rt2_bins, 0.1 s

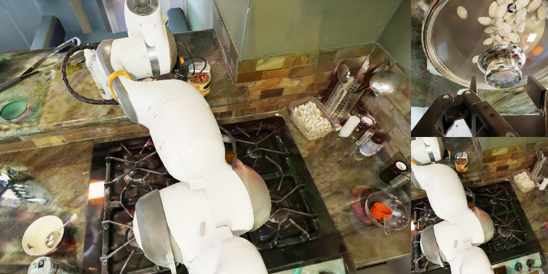R 888 123 268, 51 11 -85, -22 98 -1, 62. Camera 155 50 814, 58 -10 -81, -18 -98 0

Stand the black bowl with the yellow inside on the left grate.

0 128 128 128 128 128 128 75
